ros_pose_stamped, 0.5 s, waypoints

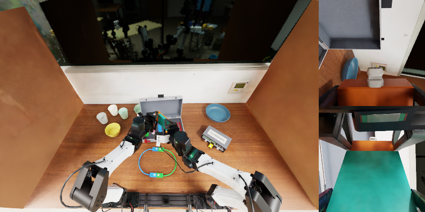R 330 -2 269, 90 40 -17, 21 -4 98, 71. L 406 56 256, 83 -52 -20, 20 -5 98, 64. Camera -75 20 878, 68 2 -74, 1 -100 -2
right_pose: {position: {x: 0.3303, y: -0.0024, z: 0.2691}, orientation: {x: 0.457, y: 0.615, z: 0.559, w: 0.317}}
right_gripper: {position: 0.0712}
left_pose: {position: {x: 0.4058, y: 0.0558, z: 0.2559}, orientation: {x: 0.666, y: 0.397, z: 0.291, w: 0.561}}
left_gripper: {position: 0.0643}

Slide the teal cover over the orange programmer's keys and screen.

right_pose: {position: {x: 0.2992, y: -0.0286, z: 0.2726}, orientation: {x: 0.458, y: 0.615, z: 0.558, w: 0.316}}
right_gripper: {position: 0.0299}
left_pose: {position: {x: 0.4304, y: 0.0752, z: 0.2517}, orientation: {x: 0.665, y: 0.400, z: 0.287, w: 0.562}}
left_gripper: {position: 0.0225}
